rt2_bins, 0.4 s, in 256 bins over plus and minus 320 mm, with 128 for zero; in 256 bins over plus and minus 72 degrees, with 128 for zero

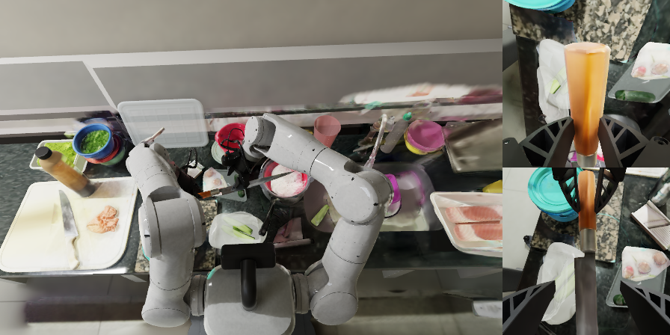R 367 51 309, -14 45 -88, 98 21 -5, 63. L 339 172 257, 1 -41 -91, 97 23 -10, 27. Camera -86 -5 1136, 52 -1 -85, -2 -100 0

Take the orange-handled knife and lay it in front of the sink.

0 125 144 125 133 133 129 73 128 128 128 128 128 128 255
